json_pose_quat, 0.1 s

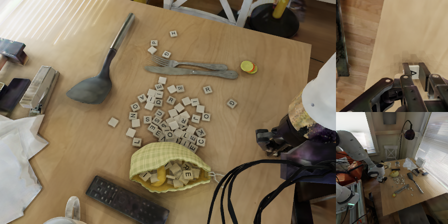R 399 30 19, -1 0 -100, 100 0 -1, 17. Camera 620 214 539, 4 -45 -89, -100 -7 -1
{"arm": {"position": [0.399, 0.030, 0.019], "rotation": [0.003, -0.706, -0.708, 0.002], "gripper": 0.017}}

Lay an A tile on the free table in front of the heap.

{"arm": {"position": [0.400, 0.028, 0.016], "rotation": [0.000, -0.705, -0.709, 0.002], "gripper": 0.000}}
